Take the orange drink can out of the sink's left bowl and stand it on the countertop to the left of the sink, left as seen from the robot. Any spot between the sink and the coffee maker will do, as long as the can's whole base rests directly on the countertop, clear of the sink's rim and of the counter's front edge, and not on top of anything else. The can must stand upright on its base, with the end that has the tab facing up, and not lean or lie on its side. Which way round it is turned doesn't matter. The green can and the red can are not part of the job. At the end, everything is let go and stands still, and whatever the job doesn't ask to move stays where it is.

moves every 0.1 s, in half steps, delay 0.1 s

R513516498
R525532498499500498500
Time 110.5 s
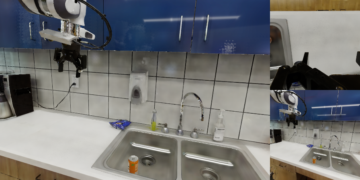C511 R428522415482597514405479525087e418447288

R544552497
R559566499498500497500
R569574499498500494500
R573576501498498494500
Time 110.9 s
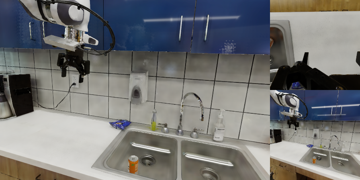C511 R434530415483598513406480526087e419447290

R573576504497498492500
R574574506497498492500
R575572508497498492500
R576570509497498492500
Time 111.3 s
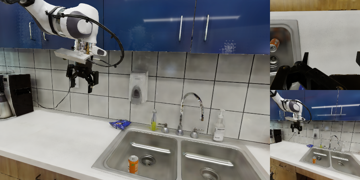C511 R443541415485598511405483527087e420446295

R577570511497498492500
R575570512497498492500
R577570514496498491500
R577570514496498491500
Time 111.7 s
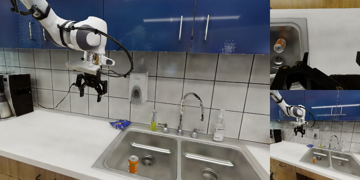C511 R453552416488599509405486527087e423447303

R577570518494498492500
R578568520494498492500
R580566526494498492500
R582564529497498492500
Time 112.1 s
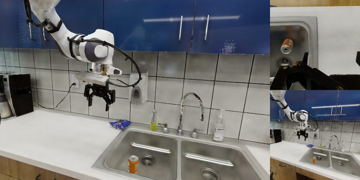C511 R463563417491599506405489528087e426448312

R582566532497498492500
R582566532494496492500
R582568532494496492500
R580568533494498492500
